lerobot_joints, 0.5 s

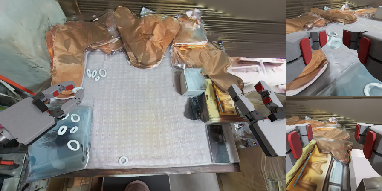R joints -132 45 -96 109 -112 -23 -31, 544 -459 148, 98 11 -19, 11 -99 -3, 106. L joints -82 -67 106 -82 64 -26 -75, 579 256 75, 74 -60 -31, -64 -76 -6, 37. Camera 329 0 623, 36 -6 -93, -4 -100 5
{"right_j1.pos": -131.8, "right_j2.pos": 44.9, "right_j3.pos": -96.1, "right_j4.pos": 109.1, "right_j5.pos": -111.9, "right_j6.pos": -23.4, "right_j7.pos": -31.4, "right_grip.pos": 100, "left_j1.pos": -81.8, "left_j2.pos": -66.6, "left_j3.pos": 106.4, "left_j4.pos": -81.7, "left_j5.pos": 64.4, "left_j6.pos": -25.6, "left_j7.pos": -74.6, "left_grip.pos": 35}

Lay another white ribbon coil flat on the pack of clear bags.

{"right_j1.pos": -132.2, "right_j2.pos": 43.8, "right_j3.pos": -95.3, "right_j4.pos": 109.3, "right_j5.pos": -111.5, "right_j6.pos": -23.0, "right_j7.pos": -30.3, "right_grip.pos": 100, "left_j1.pos": -58.3, "left_j2.pos": -60.1, "left_j3.pos": 86.7, "left_j4.pos": -90.8, "left_j5.pos": 52.5, "left_j6.pos": -42.9, "left_j7.pos": -61.0, "left_grip.pos": 35}
